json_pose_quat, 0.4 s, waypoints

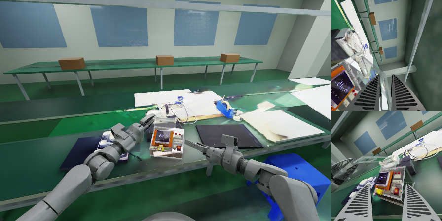R 401 -118 191, 76 59 -28, 40 -75 -53, 89. L 488 98 288, 86 -51 4, -14 -15 98, 29. Base. Camera -118 26 685, 87 0 -50, 0 -100 1
{"right": {"position": [0.401, -0.118, 0.191], "rotation": [0.350, -0.798, -0.033, -0.490], "gripper": 0.089}, "left": {"position": [0.488, 0.098, 0.288], "rotation": [0.587, 0.633, 0.281, 0.420], "gripper": 0.029}, "base": [0.000, 0.000, 0.000]}

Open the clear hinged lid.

{"right": {"position": [0.400, -0.121, 0.193], "rotation": [0.384, -0.783, -0.021, -0.490]}, "left": {"position": [0.516, 0.094, 0.326], "rotation": [0.587, 0.621, 0.290, 0.431], "gripper": 0.030}}
